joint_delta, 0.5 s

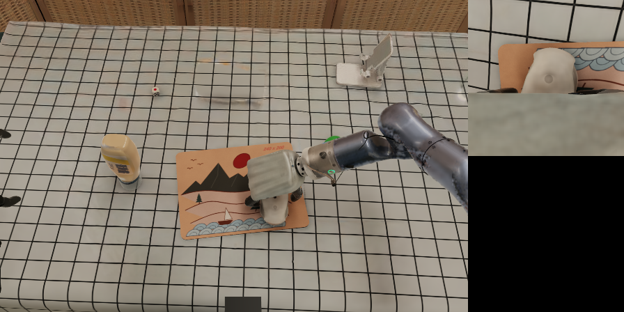R joints 55 -105 52 -36 -40 -57 -121, 375 -60 22, -16 -19 -97, -14 98 -17, 65, tips -18 89 126, -32 142 142, -36 80 97, -44 81 71, -62 81 66. L joints 8 -79 -25 -89 93 70 8, 343 412 179, 55 -36 -75, 83 16 54, 99, tips 4 71 141, 16 157 145, 22 76 85, 36 80 71, 53 80 66. Camera -23 2 845, 52 3 -85, 4 -100 -1

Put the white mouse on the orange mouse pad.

R497505501495498508503521t498494505i500506500 L500500500500500500500504t500500500i500499500
